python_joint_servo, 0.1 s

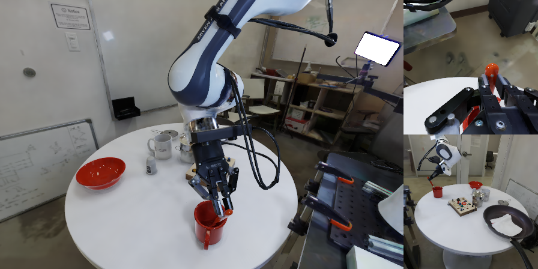R joints 12 34 8 -119 31 115 25, 355 265 159, -65 34 -68, 46 89 0, 18. Camera 235 524 498, 54 -70 -47, -78 -62 5
arm.servo_j([0.206, 0.591, 0.148, -2.086, 0.534, 2.005, 0.439])
arm.gripper.move(0.018)

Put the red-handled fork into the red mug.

arm.servo_j([0.209, 0.596, 0.145, -2.083, 0.522, 2.001, 0.429])
arm.gripper.move(0.000)
